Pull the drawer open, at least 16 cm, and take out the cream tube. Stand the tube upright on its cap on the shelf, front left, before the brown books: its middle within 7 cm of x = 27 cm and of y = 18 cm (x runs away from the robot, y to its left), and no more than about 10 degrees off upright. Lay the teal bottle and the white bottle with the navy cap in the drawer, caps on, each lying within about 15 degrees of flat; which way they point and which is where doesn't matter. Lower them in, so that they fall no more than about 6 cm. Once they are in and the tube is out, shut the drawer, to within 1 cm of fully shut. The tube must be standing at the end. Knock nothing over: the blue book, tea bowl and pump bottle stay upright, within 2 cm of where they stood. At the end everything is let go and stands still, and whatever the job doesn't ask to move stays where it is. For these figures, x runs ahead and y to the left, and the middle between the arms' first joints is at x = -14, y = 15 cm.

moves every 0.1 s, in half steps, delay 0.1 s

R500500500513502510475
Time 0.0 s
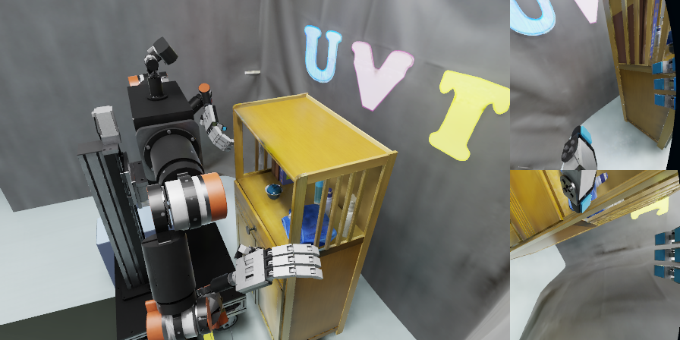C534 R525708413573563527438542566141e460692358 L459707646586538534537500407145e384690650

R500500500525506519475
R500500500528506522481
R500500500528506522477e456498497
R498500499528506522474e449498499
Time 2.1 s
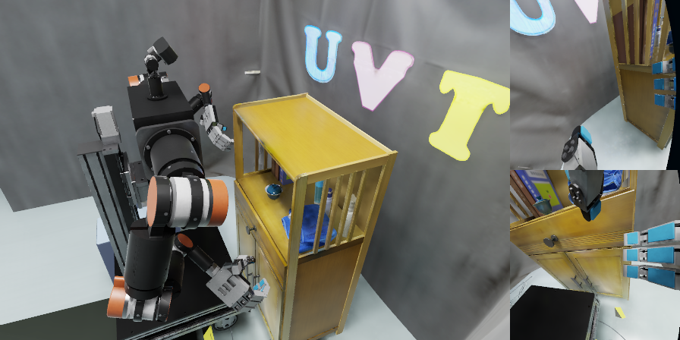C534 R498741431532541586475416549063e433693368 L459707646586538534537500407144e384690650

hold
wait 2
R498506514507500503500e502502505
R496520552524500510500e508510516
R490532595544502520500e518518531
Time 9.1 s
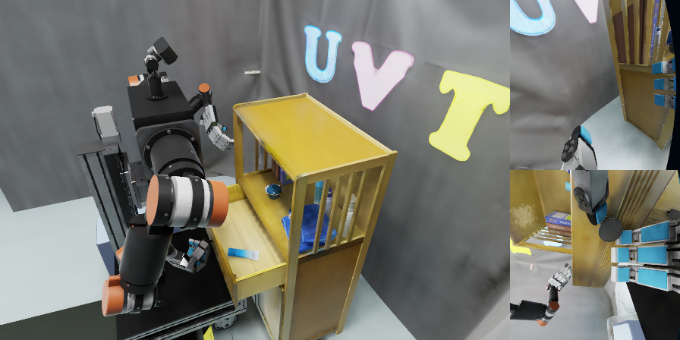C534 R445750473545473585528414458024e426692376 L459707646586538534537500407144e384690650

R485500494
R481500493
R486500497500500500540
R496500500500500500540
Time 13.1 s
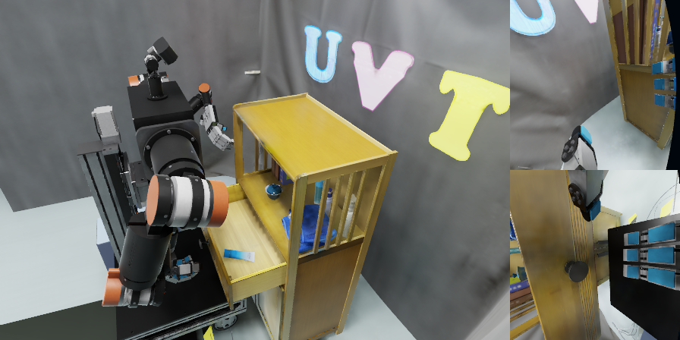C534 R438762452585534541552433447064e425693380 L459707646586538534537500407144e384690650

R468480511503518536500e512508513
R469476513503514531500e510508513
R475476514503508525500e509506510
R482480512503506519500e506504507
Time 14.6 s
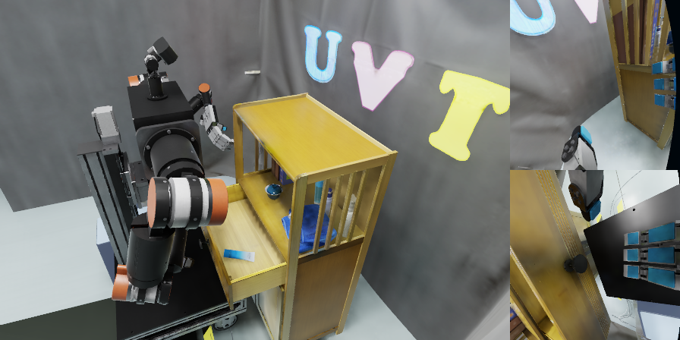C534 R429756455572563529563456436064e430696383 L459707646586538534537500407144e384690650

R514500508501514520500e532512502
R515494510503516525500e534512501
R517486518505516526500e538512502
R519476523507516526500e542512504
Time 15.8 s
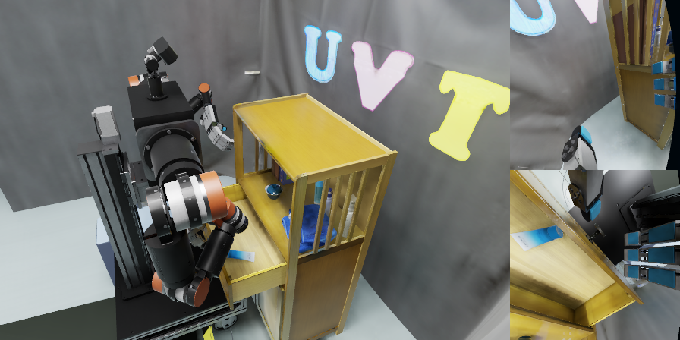C534 R440732470533590529552508415065e454702386 L459707646586538534537500407144e384690650

R524432521517506518500e526502504
R520442515514504512500e524502505
R515456510511502509500e516500502
R509474506506502507500e512500503
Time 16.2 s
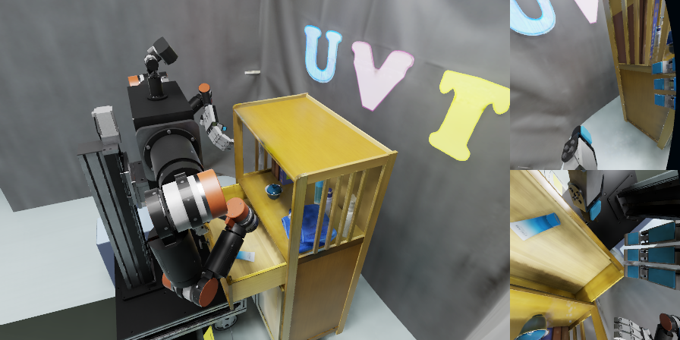C534 R445718474523589539547525415065e459703386 L459707646586538534537500407144e384690650

R505488504e504500501
R502494501
R500496500
hold
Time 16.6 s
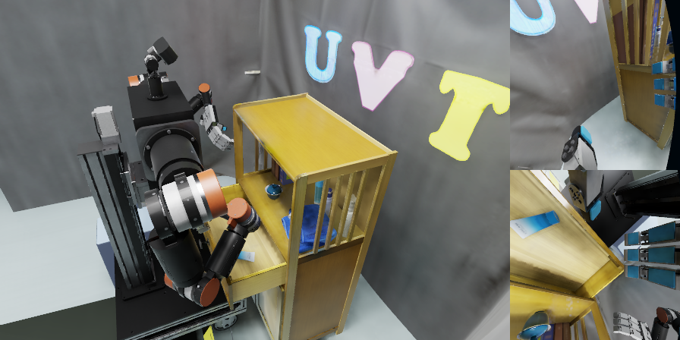C534 R445717474522589539546526415065e460703387 L459707646586538534537500407144e384690650

R502496501
R501496503
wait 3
R533508503498514506500e499500493
R604528503491544518500e494500478
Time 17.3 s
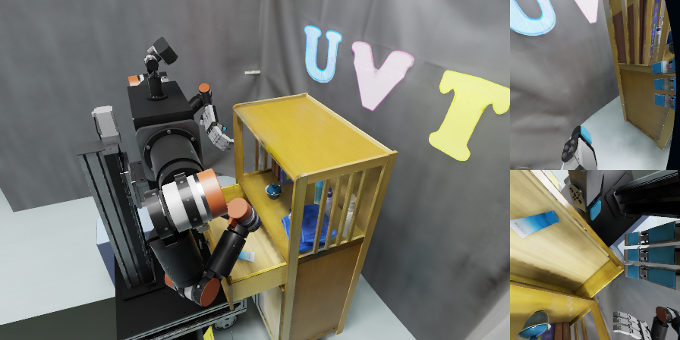C534 R448717475522590538542526413065e459703386 L459707646586538534537500407144e384690650

R656544494488566525500e490500470
R629538485490556520500e491500475
R554516489494524509500e496500490
R510504497
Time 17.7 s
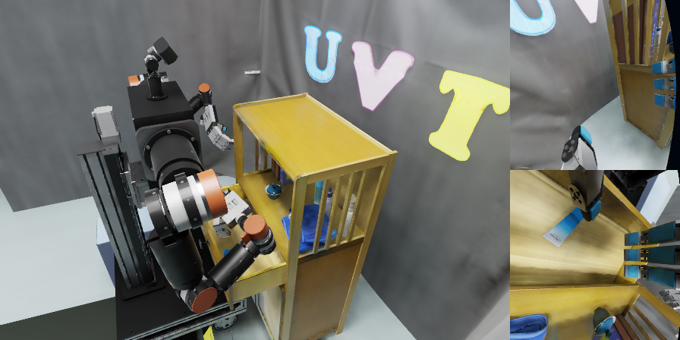C534 R472724473521595524505523403065e458703382 L459707646586538534537500407144e384690650

hold
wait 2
R518526492495510507500e496500494
R554586468484534524500e482498480
R572634439475552535500e473496470
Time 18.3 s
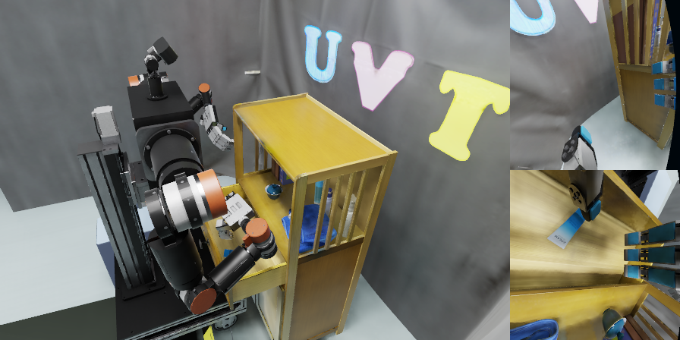C534 R478733470516597516492518402065e457702380 L459707646586538534537500407144e384690650

R551614439477542530500e477496476
R518550471488518513500e491498490
R502508494
hold
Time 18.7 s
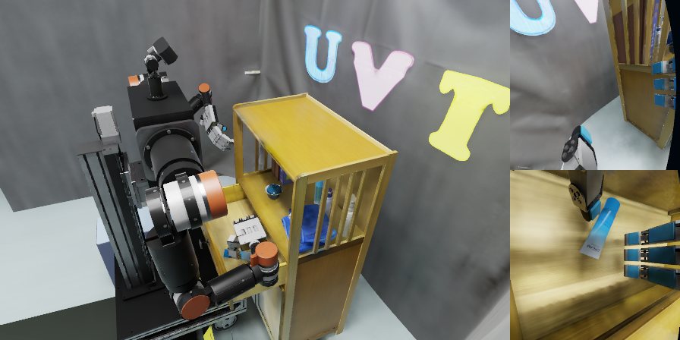C534 R484747463505600504472506404065e454702377 L459707646586538534537500407144e384690650

hold
hold
R500514500
R500524500
R500522500
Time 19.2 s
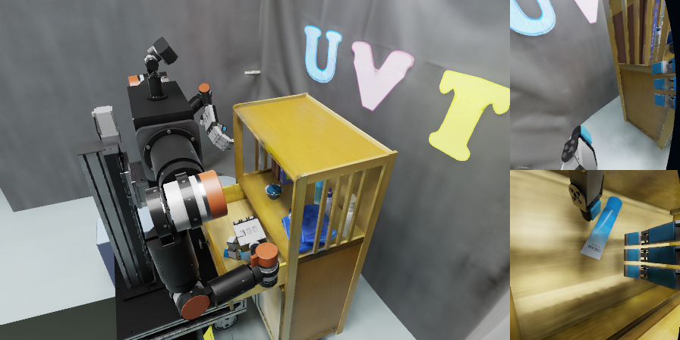C534 R484749463506600504472506404065e454702377 L459707646586538534537500407144e384690650

R500524500
R500526500
R500522500
R500516500
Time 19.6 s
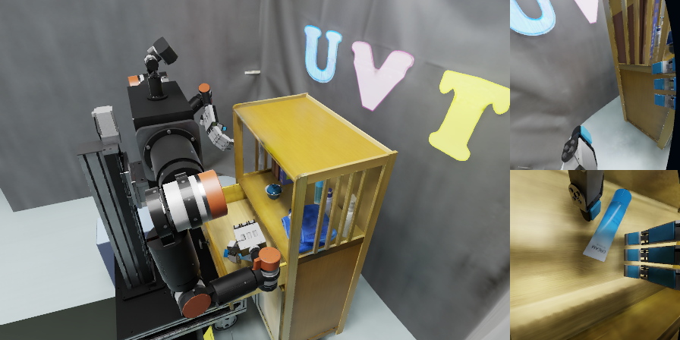C534 R484755463506600504472506404065e454702378 L459707646586538534537500407144e384690650

R499510502
R499508502500500500495
R499510502500500500495
R499508502500500500489
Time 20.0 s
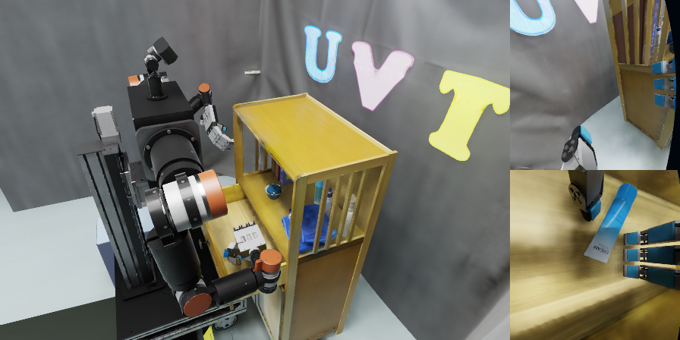C534 R484757463506600504472506404061e455702379 L459707646586538534537500407144e384690650

R497504503500500500490
R497502503500500500490
R497502503500500500491
R496502500500500500486
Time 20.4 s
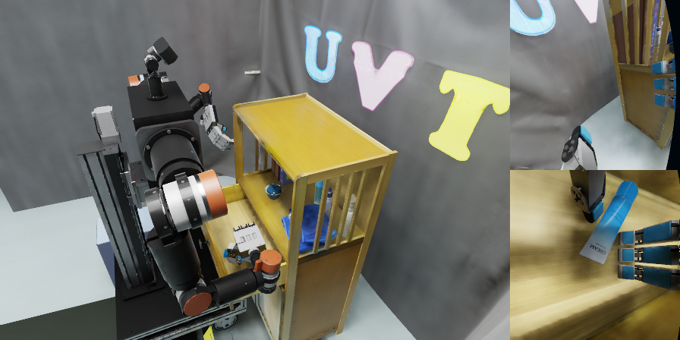C534 R483758463506600504472506404034e454703380 L459707646586538534537500407144e384690650

R496504500500500500491
hold
hold
hold
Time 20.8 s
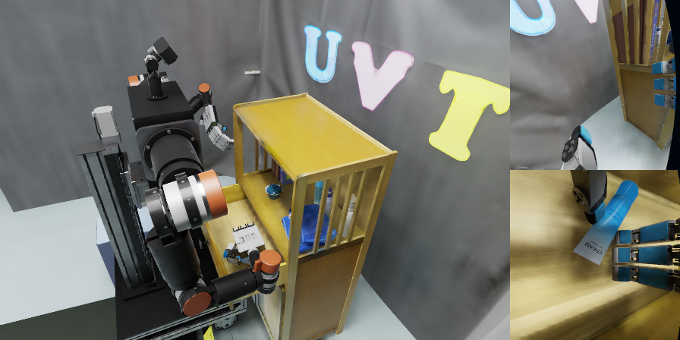C534 R483758463506600504472506404026e454703380 L459707646586538534537500407144e384690650

hold
R500488500
R500476500
R500472500
R500472500
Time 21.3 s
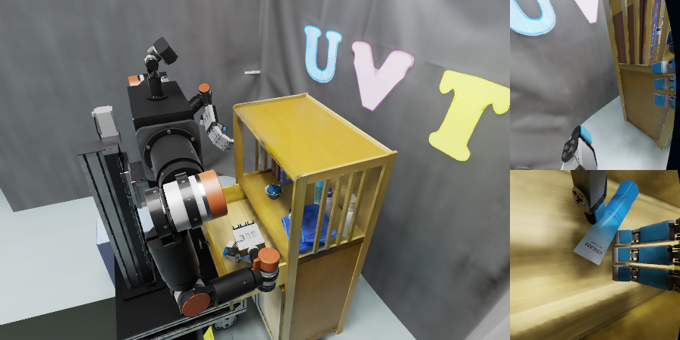C534 R483754464505600504472505404027e453702379 L459707646586538534537500407144e384690650

R500482500
R500482500
R500476500
R500474500
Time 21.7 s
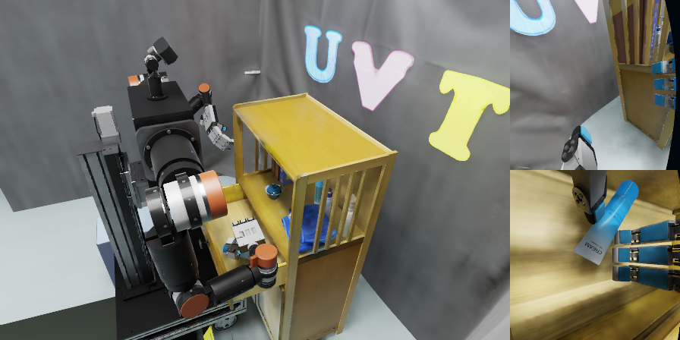C534 R483750464505600504472505404026e453702378 L459707646586538534537500407144e384690650

R500472500
R500482500
R500496500
hold
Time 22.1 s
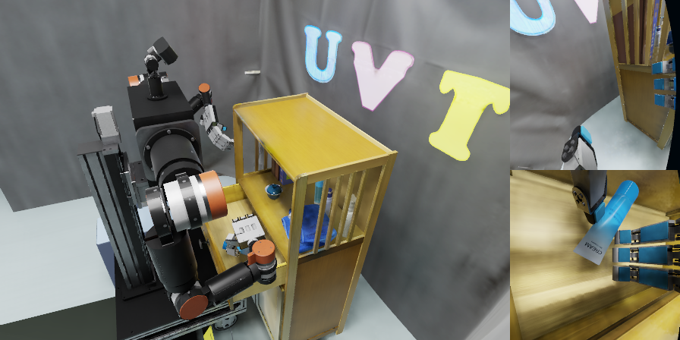C534 R483746464506600504472506404027e452702377 L459707646586538534537500407144e384690650

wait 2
R501492520504496491500e501502509
R498470570514482465500e507506531
R491434628527470438500e512508556
R482392661540464421500e511508574
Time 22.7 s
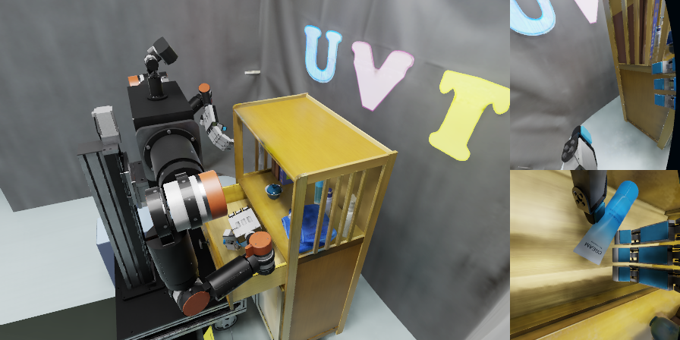C534 R483739478531594517488522403027e454703383 L459707646586538534537500407144e384690650

R471362663548466418500e512504578
R464362637545472432500e510500567
R471404583530482458500e506498543
R488460530512494486500e500500515
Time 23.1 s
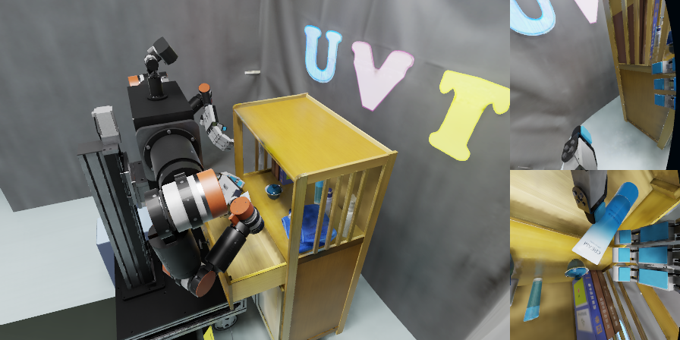C534 R477715505562562549522546414027e456703395 L459707646586538534537500407144e384690650

R496492505
hold
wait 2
R501498507500500496500e507500503
R507490526503496486500e529498508
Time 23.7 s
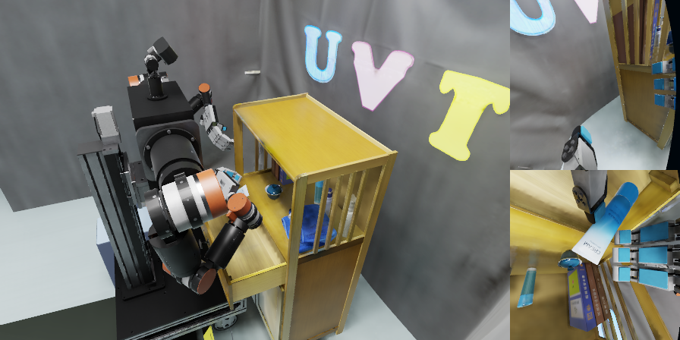C534 R476712507564557551525547416027e458703398 L459707646586538534537500407144e384690650

R513482548506492474500e560496516
R518480563505490465500e583490523
R520482573505488455500e600480530
R523486576504488448500e609468533
